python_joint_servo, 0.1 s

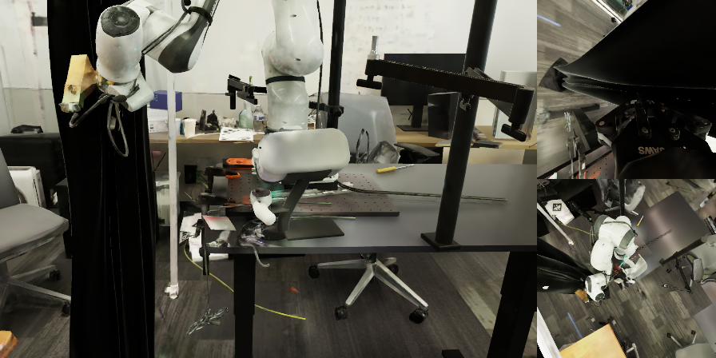R joints 16 -2 11 -147 -57 125 -121, 440 66 217, 33 -62 -71, 5 -74 67, 0. Camera 75 1127 435, -2 -95 -32, -100 2 0
arm.servo_j([0.277, -0.037, 0.201, -2.566, -0.995, 2.190, -2.104])
arm.gripper.move(0.000)

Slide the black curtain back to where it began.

arm.servo_j([0.176, -0.146, 0.091, -2.687, -1.129, 2.306, -2.140])
